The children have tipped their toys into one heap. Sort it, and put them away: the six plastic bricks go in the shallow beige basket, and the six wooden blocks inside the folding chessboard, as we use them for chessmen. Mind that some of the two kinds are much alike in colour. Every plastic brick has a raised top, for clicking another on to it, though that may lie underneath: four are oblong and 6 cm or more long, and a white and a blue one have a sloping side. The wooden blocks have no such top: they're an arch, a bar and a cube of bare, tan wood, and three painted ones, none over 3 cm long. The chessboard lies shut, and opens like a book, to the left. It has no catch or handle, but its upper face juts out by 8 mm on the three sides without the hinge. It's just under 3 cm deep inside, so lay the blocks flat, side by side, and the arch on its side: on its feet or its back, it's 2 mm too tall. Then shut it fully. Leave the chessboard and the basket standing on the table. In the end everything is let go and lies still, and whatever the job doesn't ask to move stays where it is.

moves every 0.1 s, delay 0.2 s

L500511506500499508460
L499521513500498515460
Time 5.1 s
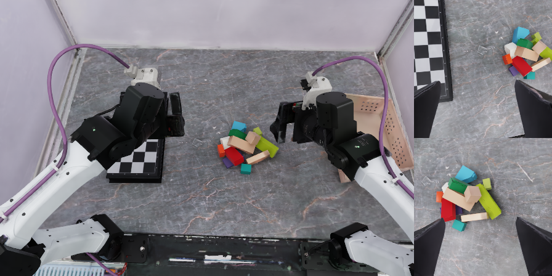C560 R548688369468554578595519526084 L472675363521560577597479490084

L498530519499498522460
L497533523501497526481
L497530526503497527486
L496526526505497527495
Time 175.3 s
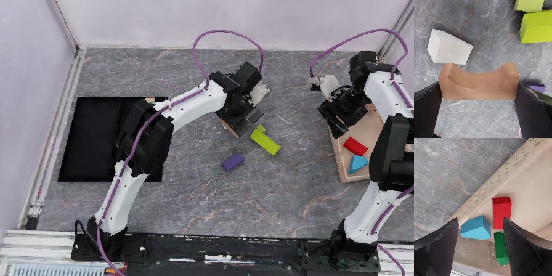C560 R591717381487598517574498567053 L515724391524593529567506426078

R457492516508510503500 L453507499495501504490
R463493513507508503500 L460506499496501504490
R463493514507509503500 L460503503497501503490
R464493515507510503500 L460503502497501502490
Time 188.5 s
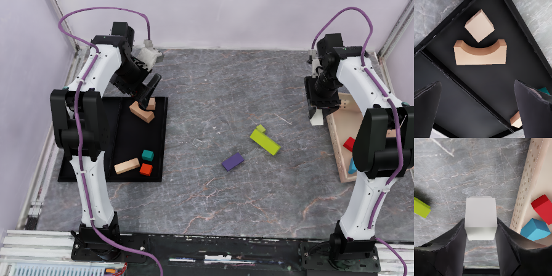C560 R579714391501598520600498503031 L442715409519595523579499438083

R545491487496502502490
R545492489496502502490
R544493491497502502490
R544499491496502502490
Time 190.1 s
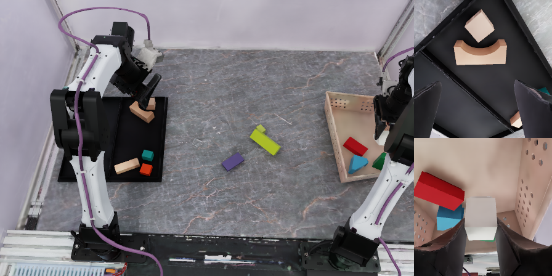C560 R628724378501600495599498488031 L442715409519595523579499438083

R505519498
R503520495
R503520495
R504519495
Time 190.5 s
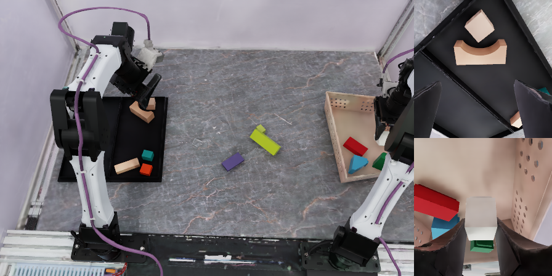C560 R629727379503600497599497488031 L442715409519595523579499438083

R504518496498501501490
R504516495
R503513495
R503510495
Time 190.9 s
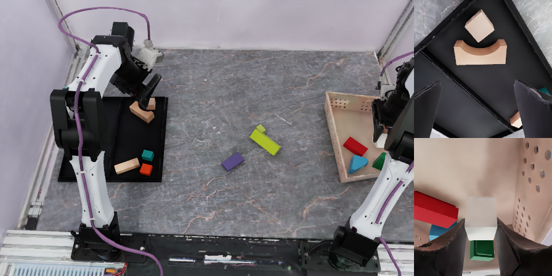C560 R629731379503600497599497488031 L442715409519595523579499438083

R503507495
R502507494
R502507494
R502507494
R501504496
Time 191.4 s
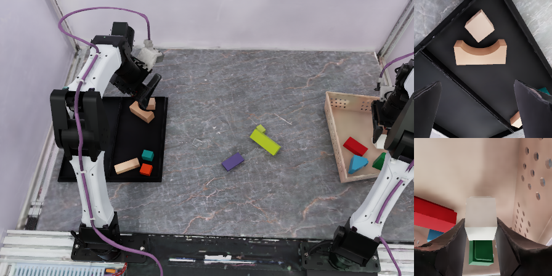C560 R630732379503600496599497488031 L442715409519595523579499438083

R500502499
hold
R498501500
R498501500
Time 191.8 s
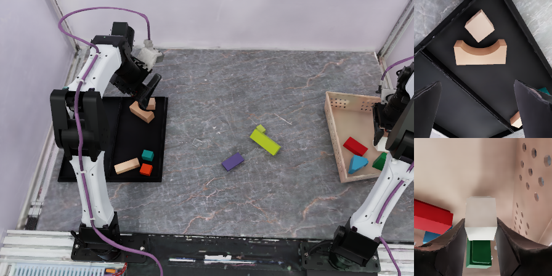C560 R630733378502600495599497487031 L442715409519595523579499438083

R498501500
hold
hold
hold
R500500500500500500523
R500500500500500500523
R500500500500500500522
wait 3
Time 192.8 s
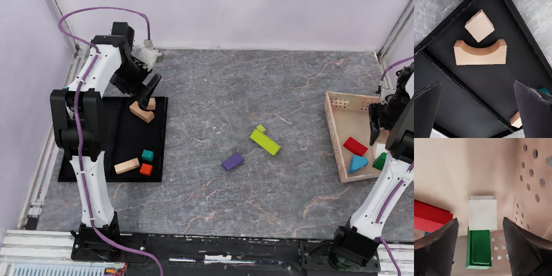C560 R630733378502600495599497487053 L442715409519595523579499438083

hold
R500485500
R500470501
R491454500500502500500
R484440502502505500500
R470448498502508500500
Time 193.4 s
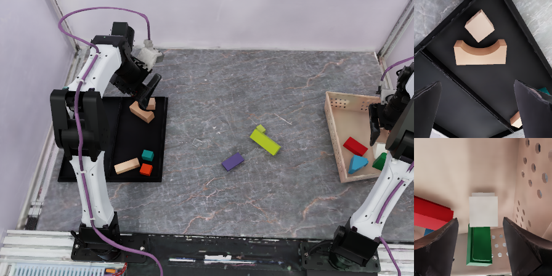C560 R630732377502600494599498487053 L442715409519595523579499438083

R456456494502510500500
R448462493503512499500
R460471493503510499500
R462478492503512499500
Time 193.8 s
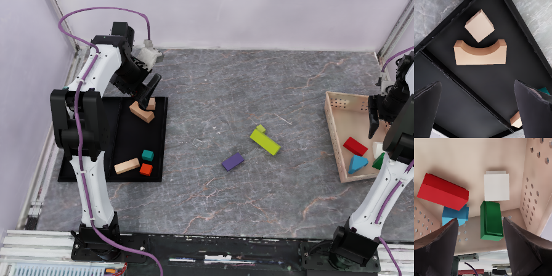C560 R624723378501600493599498483053 L442715409519595523579499438083

R462483493503513499500
R455484492503515499500
R464483498505512499500
R463482501507512498500
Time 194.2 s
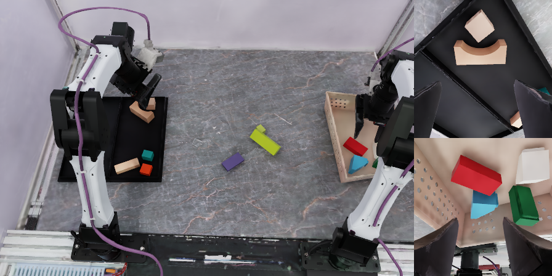C560 R611720375500600491597498476053 L442715409519595523579499438083

R464484500507513498500
R457486497506514498500
R465486499506512499500
R463486500506512499500
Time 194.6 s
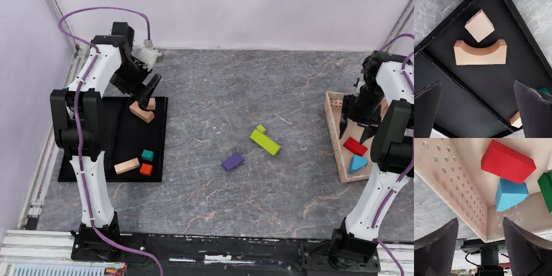C560 R600719374500600491595497468053 L442715409519595523579499438083

R463487500506514499500
R457488498506515499500
R465488499505512499500
R463487499506512500500
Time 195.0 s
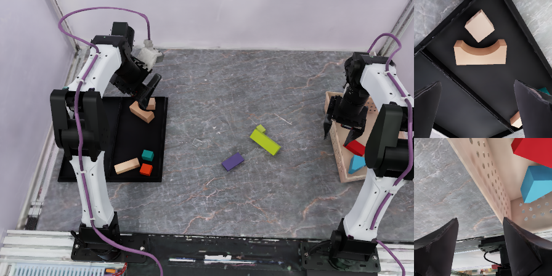C560 R589719373501600492592496461053 L442715409519595523579499438083

R463488499506514500500
R456489497506515500500
R464488498506512500500
R462489499506513500500
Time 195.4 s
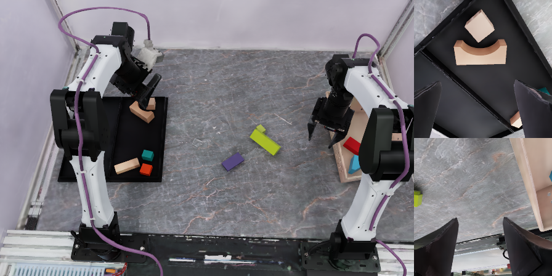C560 R578719371501600492589495454053 L442715409519595523579499438083

R463490499505514500500
R457491497505515500500
R465490498505512500500
R464491497505513500500
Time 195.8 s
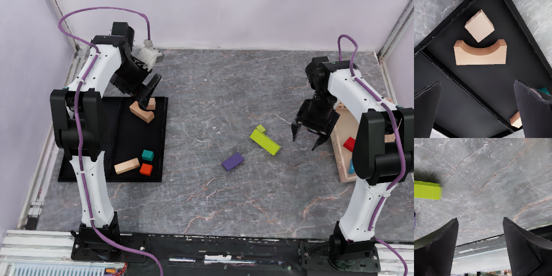C560 R567719370502600493585495447053 L442715409519595523579499438083

R463491498505514501500
R457492497505515501500
R464492497505512501500
R463493497504513501500
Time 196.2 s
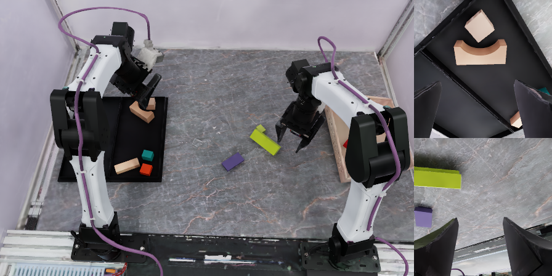C560 R556720369502600494580495441053 L442715409519595523579499438083

R463495499504514501500
R456497498503515500500
R464497499503512500500
R462499501503513500500
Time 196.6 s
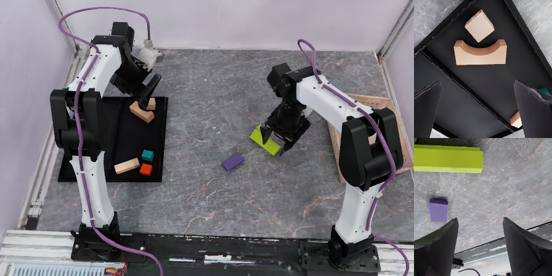C560 R545720367502600495575495435053 L442715409519595523579499438083

R462498504504514501500
R458497506505515501500
R462497506505512501500
R468500506504511501500
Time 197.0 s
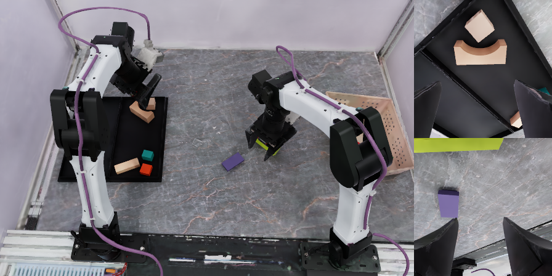C560 R534722364503600494570494429053 L442715409519595523579499438083

R476502507504511501500
R479503508504510501500
R480502507504508501500
R482500507504507501500
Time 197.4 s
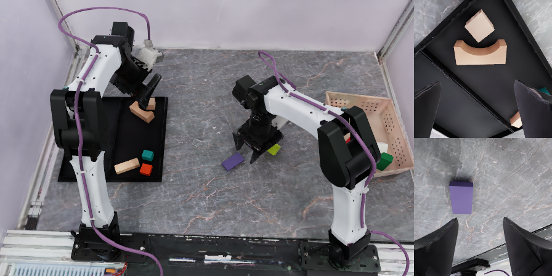C560 R526725363503600494565494424053 L442715409519595523579499438083

R484499507504506501500
R485498508504505501500
R485498507504505501500
R485498507504505501500
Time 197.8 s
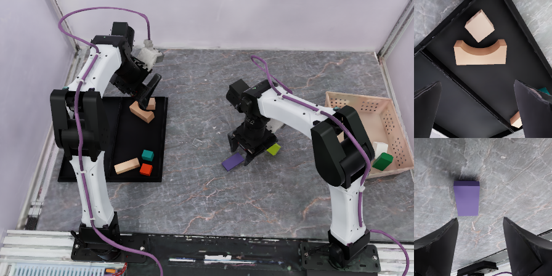C560 R523728363503600494561494421053 L442715409519595523579499438083

R487497507504504501500
R489495508504504501500
R491493508504503501500
R492492508504503501500
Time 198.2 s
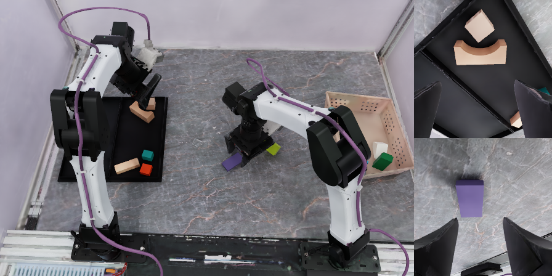C560 R521729363503600494560494420053 L442715409519595523579499438083

R493492508504502501500
R493492507504502501500
R494493506504502501500
R497495504
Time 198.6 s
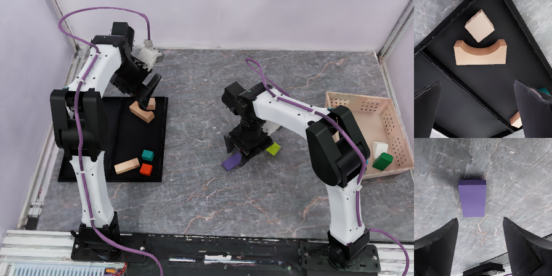C560 R520729363502600495559495419053 L442715409519595523579499438083

R500497503
R501497503
R501497502
R500497501
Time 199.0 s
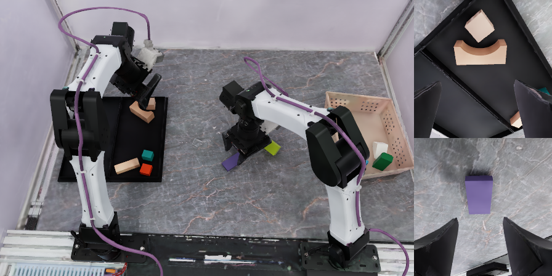C560 R518728364502600497558497418053 L442715409519595523579499438083

R500498501
R500498501
R500498501
R500498500
R500498500
R500498500
R500498500
R500498500
R500498500
R500498500
R500498500
R500498500
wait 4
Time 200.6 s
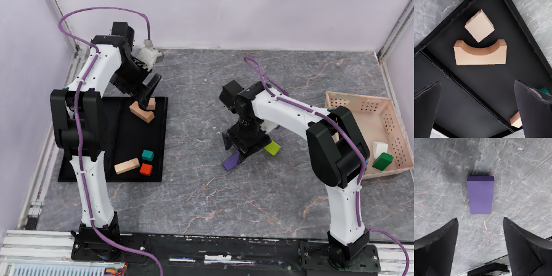C560 R518728365502600498557497418053 L442715409519595523579499438083

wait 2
R501509500
R501516500
R501522500
R502525497
R503527495497499499500
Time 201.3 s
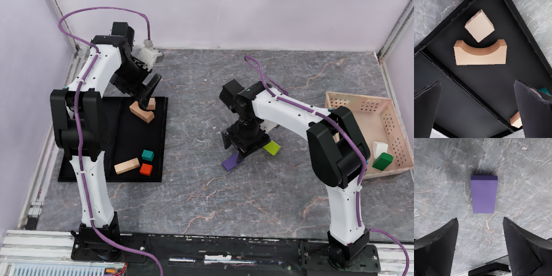C560 R518728366501600500557500418053 L442715409519595523579499438083

R504526495497499498500
R504527494497499498500
R504528493496499497500
R505530492495499497500
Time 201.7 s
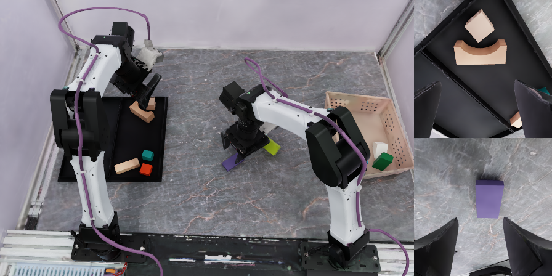C560 R517730367499600502557502418053 L442715409519595523579499438083

R505530492495499497500
R506530491495499496500
R507529490494499496500
R507526490494499496500
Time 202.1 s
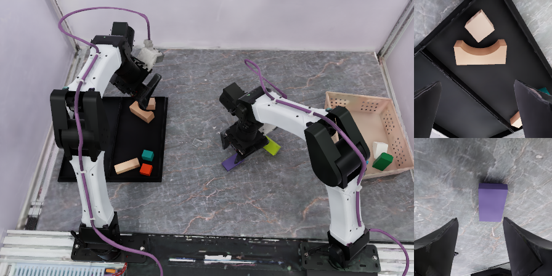C560 R517732367498600503557504418053 L442715409519595523579499438083

R508524491494499496500
R507524490494499496500
R507524489494499496500
R507522490494499496500
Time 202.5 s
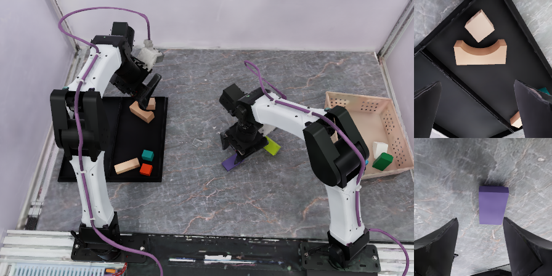C560 R516733367498600503557504418053 L442715409519595523579499438083

R504513493496499498500
R500503498
R499498500
R499498500
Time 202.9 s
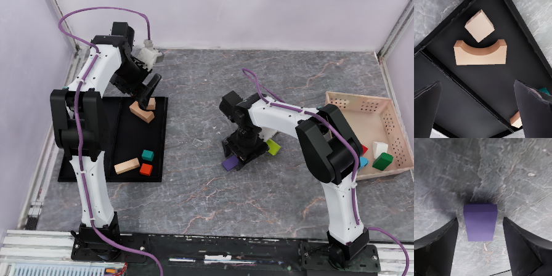C560 R518739365502600498558497419053 L442715409519595523579499438083

R500498500
R500498500
R500498500
hold
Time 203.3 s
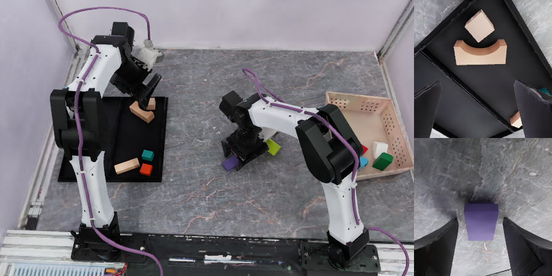C560 R518739365501600498558497419053 L442715409519595523579499438083

R500498500
R500498500
hold
hold
R500498501
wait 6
R500498500501500500460
R500498500501500500460
R500498500501500500460
R500498501501500500470
R500498501501500500469
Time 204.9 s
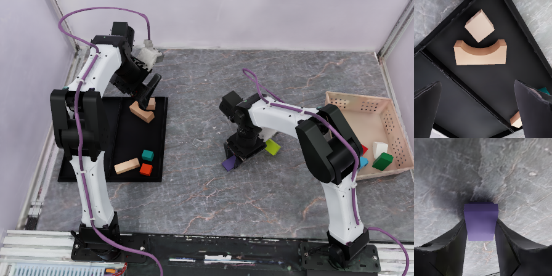C560 R518739364501600498558497419031 L442715409519595523579499438083

R500499501501500500470
hold
hold
hold
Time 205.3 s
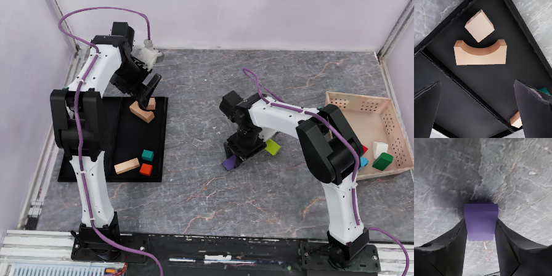C560 R518739364501600498558498419031 L442715409519595523579499438083

hold
R501488501
R501476501
R511463504500499499490
R520452508500497500490
R531454513500496500490
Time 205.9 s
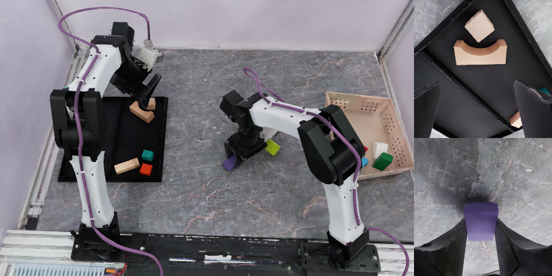C560 R519737364501600498558497419031 L442715409519595523579499438083

R540463513500494499490
R543473510499493498490
R543480509498491498490
R543483510499491498490
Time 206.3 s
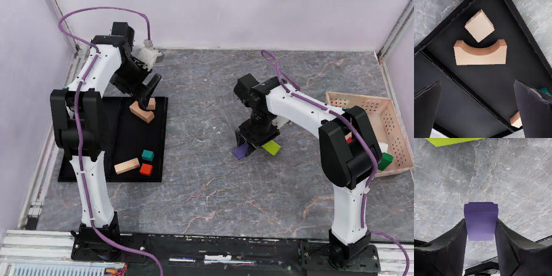C560 R527725368500600500559500419031 L442715409519595523579499438083

R543483511499491499490
R543484512500491499490
R543484512500490499490
R542485512500490500490
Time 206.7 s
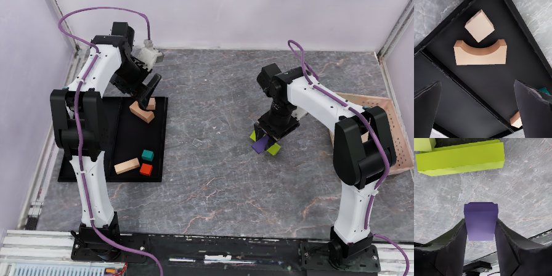C560 R543720371501600498563498422031 L442715409519595523579499438083

R543486514500490500490
R543486515501490500490
R542486515501490500490
R542488515501490500490
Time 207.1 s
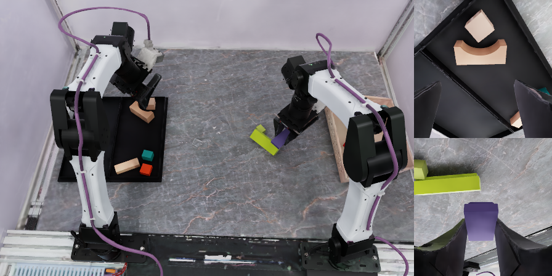C560 R555718374502600497566497425031 L442715409519595523579499438083

R543489515501490500490
R543492515500490500490
R544495515499490499490
R544499515499489499490
